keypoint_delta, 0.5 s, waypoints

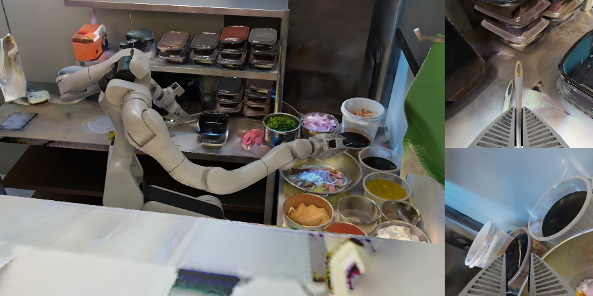R 500 1059 1577, 72 33 61, 15 78 -61, 32. L -174 1152 1963, 48 74 47, 59 13 -80, 7. Camera 1219, 0 56 83, 100 0 0

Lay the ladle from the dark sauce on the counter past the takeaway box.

R503502503501496501503502495 L502507499494496513503497501
